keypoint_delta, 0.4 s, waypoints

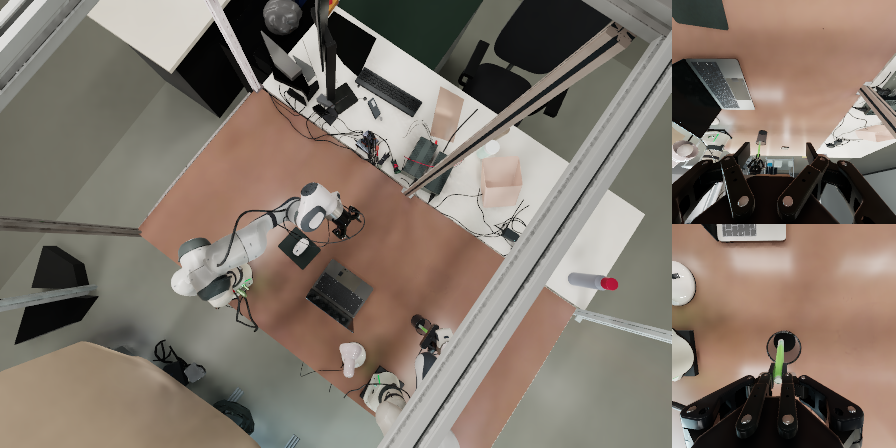R 483 1330 -449, 0 100 -1, 57 0 82, 14. L 86 1174 77, 53 76 -37, 57 0 82, 86. Camera 1528, 0 100 9, 100 0 0

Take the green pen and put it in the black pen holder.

R501566504508500511492500488 L500500500503499504498499497
